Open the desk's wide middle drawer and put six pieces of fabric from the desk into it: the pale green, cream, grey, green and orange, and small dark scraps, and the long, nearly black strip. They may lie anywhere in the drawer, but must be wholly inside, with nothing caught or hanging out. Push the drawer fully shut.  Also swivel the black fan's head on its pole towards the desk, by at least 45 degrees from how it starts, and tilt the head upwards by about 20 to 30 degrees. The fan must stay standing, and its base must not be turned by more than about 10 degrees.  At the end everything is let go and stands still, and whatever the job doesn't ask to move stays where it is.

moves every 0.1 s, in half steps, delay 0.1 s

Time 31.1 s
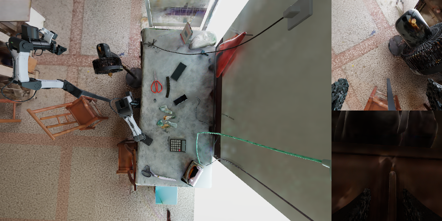C588 R444870284551586495503504600041 L312752380527588539584498446094

R505506516506502502500
R501502516506500502500
R499500512
R498500509
R499498504
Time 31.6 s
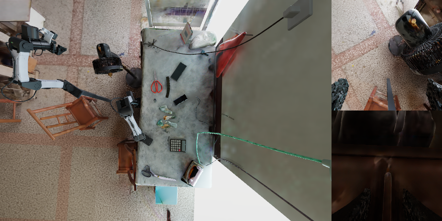C588 R445871285550587496504502600041 L312752380527588539584498446094

hold
hold
R499498502500500500460
R499498502500500500460
R499498502500500500484
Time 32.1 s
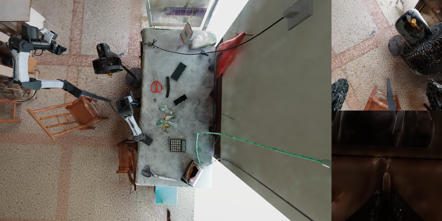C588 R444871285550587497503502600013 L312752380527588539584498446094

R500498503500500500492
R500498503500500500492
R500498503500500500492
R485498503
R472498504
R435498506
R401498507
R367498509
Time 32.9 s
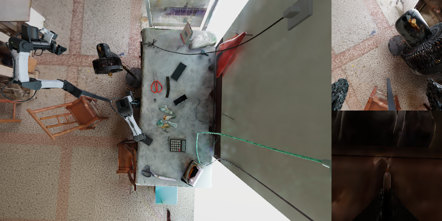C588 R443871285551586495505502600009 L312752380527588539584498446094

R347498508502498507491
R341498509503500510491
R343498508501500511491
R344498509501502511491
R345498507501502511491
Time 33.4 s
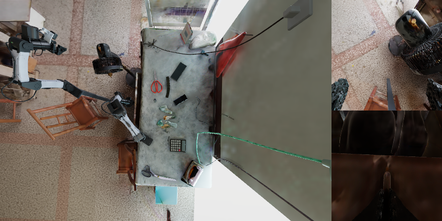C588 R420871287555584496504502600009 L312752380527588539584498446094

R348498507501502511491
R353500508503502512491
R371500507503502512491
R388500505501502511491
R415500502501502511491
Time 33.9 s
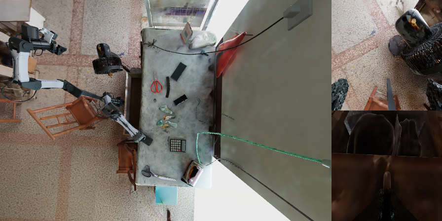C588 R396871288555583496504502600009 L312752380527588539584498446094

R432502503501502511491
R453502502501502511491
R463502502501500511491
R470502500501500511491
R470502500501500511491
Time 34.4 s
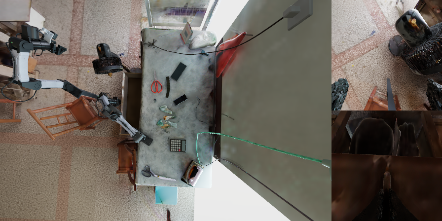C588 R389871288555584496504502600009 L312752380527588539584498446094

R470502500501500511491
R472502501501500511491
R473502502501502511491
R475502503501502511491
R475502503501502511540
R475502503501500511540
R477500500501500508527
R492500491
R496480489497500510500
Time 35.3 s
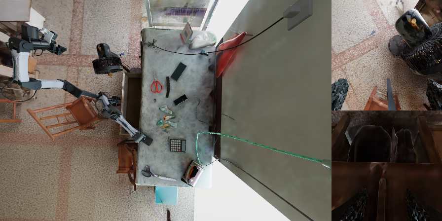C588 R386871290550587498504500600048 L312752380527588539584498446094

R495464491498500519500
R490418493501502541500
R469366514510506566500
R468320531520526579500
R477302540523544581500
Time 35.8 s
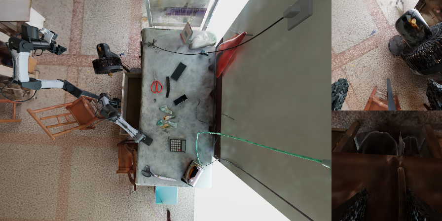C588 R388863284537593493506505600048 L312752380527588539584498446094

R508316536523558568500
R540334523516568555500
R576358516507568533500
R603370517503566520500
R629382513498564506500
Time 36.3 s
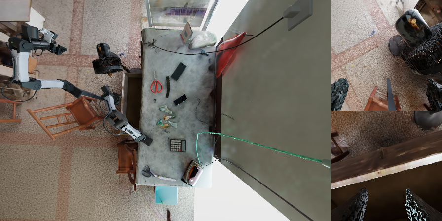C588 R394828292500600502539498592048 L312752380527588539584498446094

R648392501491564498500
R663406492490566497500
R667414493491566495500
R671430491497570498500
R674446490500570497500
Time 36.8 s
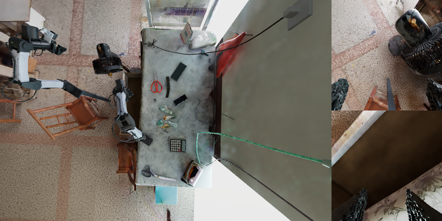C588 R424812296500600499573501568048 L312752380527588539584498446094

R673470482504572498500
R672492473507572498500
R665516466510570497500
R658526478518566496500
R637526489523558493500
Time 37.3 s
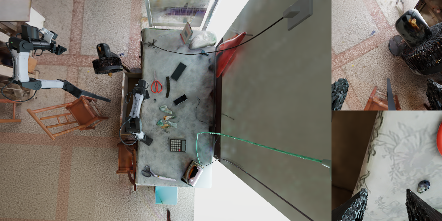C588 R459811293499600498596501528048 L312752380527588539584498446094

R620522499526552492500
R585510508525538491500
R563500510523528493500
R537490511518518493500
R521486509515512494500
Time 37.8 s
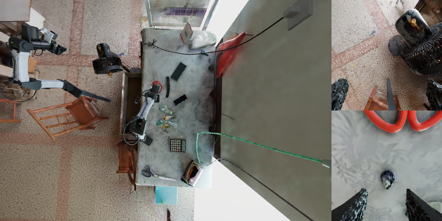C588 R478818290501600504600499502048 L312752380527588539584498446094

R512484504512508494500
R510484503511508496500
R508484499508508496500
R510484500508506496500
R508484499508506496500
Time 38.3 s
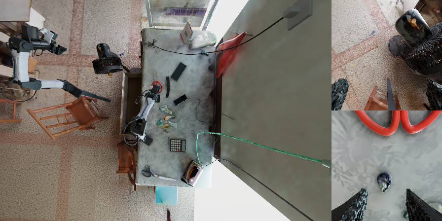C588 R479817291502600507600498500048 L312752380527588539584498446094

R508490499505504496500
R506498499
hold
hold
R501504498
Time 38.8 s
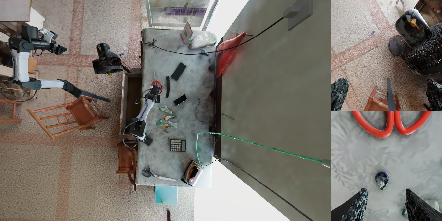C588 R480815291503599511600497497048 L312752380527588539584498446094

R500504497
R500504497
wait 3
R497512498496492502500
R495522494493484502500
R492542491485476503500
R489562489478470506500
R490564490477476507500
R492552494480482507500
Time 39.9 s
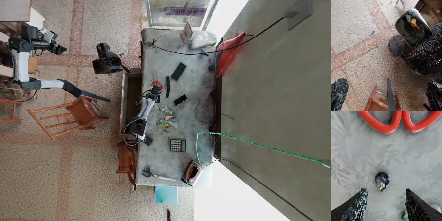C588 R479820290502600505600498505048 L312752380527588539584498446094

R495530504489488504500
R497518508495492504500
R497516508496494502500
R497518508496494502500
R497522508497494500500
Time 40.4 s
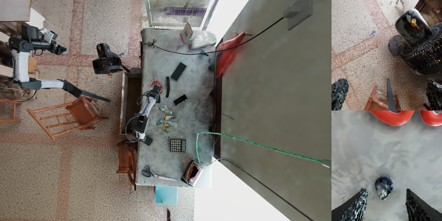C588 R479825288500600500600500509048 L312752380527588539584498446094

R497524508496494502500
R495520506496494502500
R493520502496494502500
R493516502496494502500
R494516501496494502500
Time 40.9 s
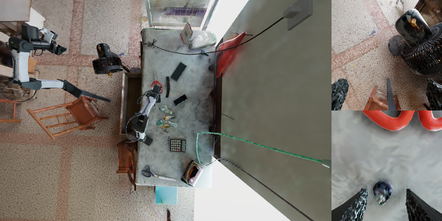C588 R479826289500600501600500509048 L312752380527588539584498446094

R493516500495494504500
R494516498495494504500
R494514498495494504500
R496508499
R496508499
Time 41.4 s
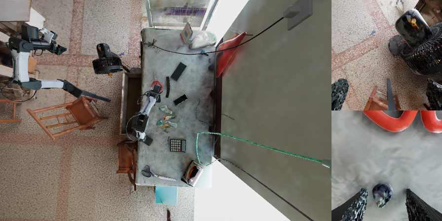C588 R479827289500600500599500511048 L312752380527588539584498446094

R497508498
R498508499
R500508497497502500495
R500508497497502500495
R498508499497502500490
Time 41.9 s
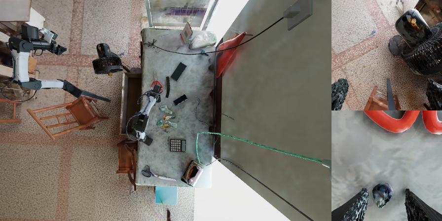C588 R479827290500600500599500512045 L312752380527588539584498446094

R497508498497502500490
R498508496497502500490
R498508496496500502490
R498508496496500502490
R498508496496502502490
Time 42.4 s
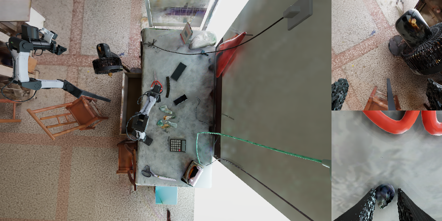C588 R479827290500600500599500512027 L312752380527588539584498446094

R498508496497502500490
R498508496497500500490
R496508495497500500495
R496508495497500500495
R496492495497502500495
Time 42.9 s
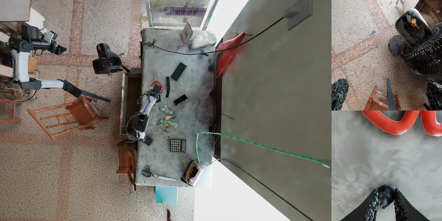C588 R479827290500600500599500512022 L312752380527588539584498446094

R496476495496502502505
R484436501
R471398505
R422398526500506500500
R378410534500510500500
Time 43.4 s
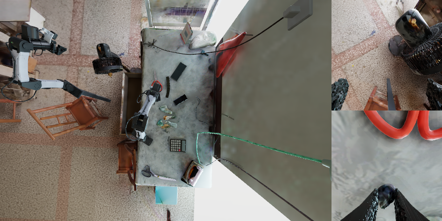C588 R477821292499600499599501512022 L312752380527588539584498446094

R344434536497514500500
R337450538500520500500
R340472534498526499500
R342494528494530501500
R346520523493532500500
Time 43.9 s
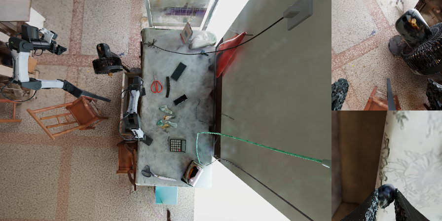C588 R444813303499600501599501512022 L312752380527588539584498446094

R352534522496532499500
R391574514498530499500
R425610513500526500500
R465640513504522501500
R492660514504518501500
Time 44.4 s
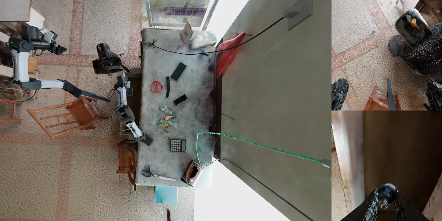C588 R418829305501600496600500503022 L312752380527588539584498446094

R496658515509512502500
R493646525512508504500
R491632528515506504500
R492626530514504505500
R492610524512504504500
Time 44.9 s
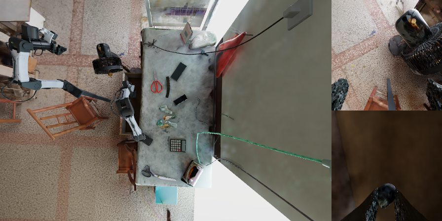C588 R419863304502600494600498499022 L312752380527588539584498446094

R494596521510504503500
R490560523512504504500
R490532533512504504500
R489504537514504505500
R489494534512504504500
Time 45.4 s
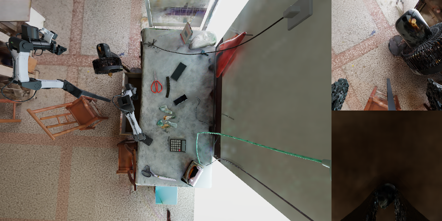C588 R420881303502600494600498499022 L312752380527588539584498446094

R490490525508504503500
R493490520505504504500
R494490518505504504500
R493492515503504502500
R495492514
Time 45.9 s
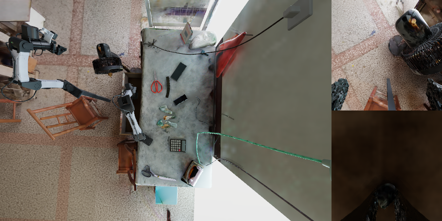C588 R419881305501600497600499498022 L312752380527588539584498446094

R497492510
R499496502
hold
hold
hold
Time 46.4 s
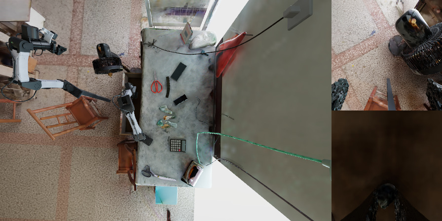C588 R418880307500600499600500497022 L312752380527588539584498446094

hold
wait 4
R501498498500500500524
R501498498500500500524
R501498498500500500514
hold
